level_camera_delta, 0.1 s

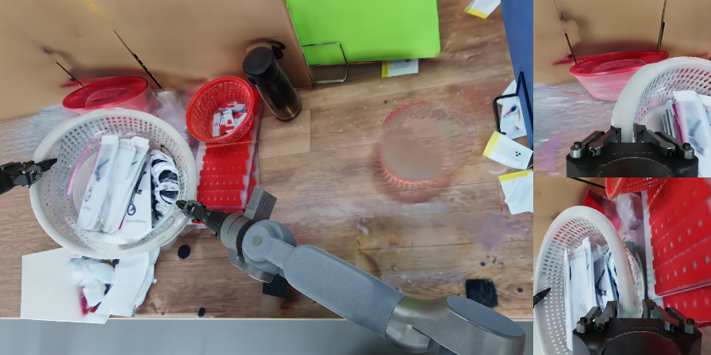R -514 797 366, -82 29 49, 29 95 -8, 33. L -792 656 466, 8 72 69, 97 11 -23, 17. Camera 859, -33 84 43, 93 37 0

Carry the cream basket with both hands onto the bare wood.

R498497500500500500467 L500500500500500500483
